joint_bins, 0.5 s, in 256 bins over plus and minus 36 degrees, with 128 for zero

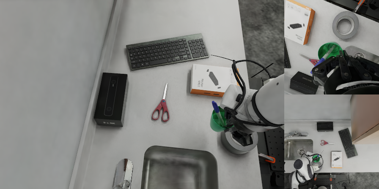R joints 13 -21 1 -148 -9 127 -1, 407 70 163, 4 -12 -99, -34 93 -12, 4. Camera 648 303 809, 5 -45 -89, -100 -9 -1

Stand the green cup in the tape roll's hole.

150 79 129 78 125 126 168 0
